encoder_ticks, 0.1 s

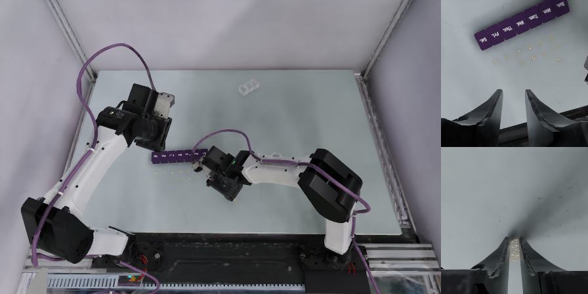R joints 58 108 68 -32 0 0, 196 3 17, 15 25 -96, 84 -54 -1, 10. L joints -20 77 74 -58 -1 0, 281 209 197, 46 -16 -88, -33 -94 0, 24. Camera -177 14 963, 51 2 -86, 1 -100 -1
2705,3282,2818,1679,2043,2050,10,1825,2926,2889,1387,2040,2049,24

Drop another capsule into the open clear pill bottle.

2705,3249,2865,1598,2043,2049,3,1825,2926,2889,1387,2040,2049,25
